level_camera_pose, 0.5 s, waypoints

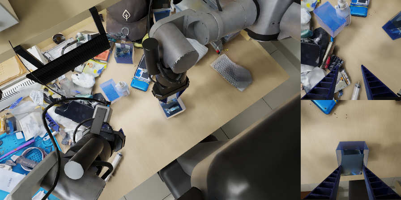R 78 634 181, 6 99 -12, 89 0 45, 48. L -128 611 68, 10 87 49, 98 0 -20, 51. Camera 732, 0 96 27, 100 0 0
R520659295506599488589500545048 L468653267510587549598500480051

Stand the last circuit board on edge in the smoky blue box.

R520670296507599488590499545035 L468653267511587549598500480051
